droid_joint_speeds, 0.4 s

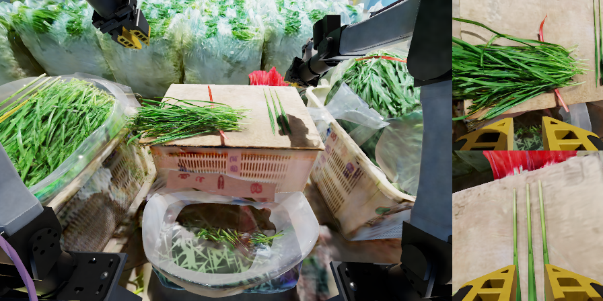R joints 5 127 101 -16 -11 20, 594 -213 120, 70 25 -67, -2 -93 -37, 17. L joints -4 107 119 -73 17 -11, 432 224 282, 43 -32 -84, -3 -94 34, 17. Camera -73 -1 404, 72 2 -69, 4 -100 0

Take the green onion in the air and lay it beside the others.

[-0.01, -0.06, 0.00, -0.06, 0.00, 0.00, 0.81, 0.00, 0.00, 0.00, 0.00, 0.00, 0.00, 0.81]
